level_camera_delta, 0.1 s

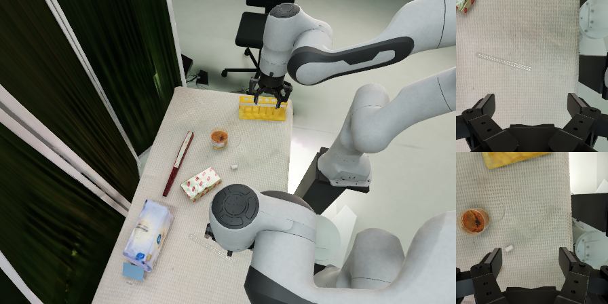R 139 683 621, 0 100 0, 96 0 -30, 64. L 20 691 150, 3 100 6, 97 -1 -22, 85. Camera 1002, 0 85 52, 100 0 0

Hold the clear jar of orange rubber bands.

R503523525500515499500 L496530543511498497500
